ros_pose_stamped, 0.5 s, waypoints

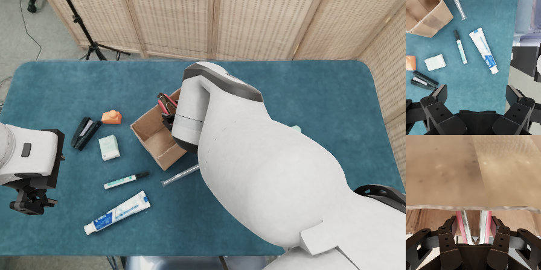R 586 39 147, 53 58 -62, -74 68 0, 50. L 336 254 318, 0 -1 -100, -100 -4 0, 85. Camera 220 -52 854, 37 0 -93, 0 -100 0
right_pose: {position: {x: 0.5856, y: 0.0390, z: 0.1465}, orientation: {x: -0.362, y: 0.825, z: 0.176, w: 0.396}}
right_gripper: {position: 0.0497}
left_pose: {position: {x: 0.3360, y: 0.2539, z: 0.3176}, orientation: {x: 0.720, y: -0.694, z: 0.003, w: 0.003}}
left_gripper: {position: 0.0850}

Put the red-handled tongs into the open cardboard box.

right_pose: {position: {x: 0.5873, y: 0.0385, z: 0.1457}, orientation: {x: -0.365, y: 0.822, z: 0.181, w: 0.399}}
right_gripper: {position: 0.0762}
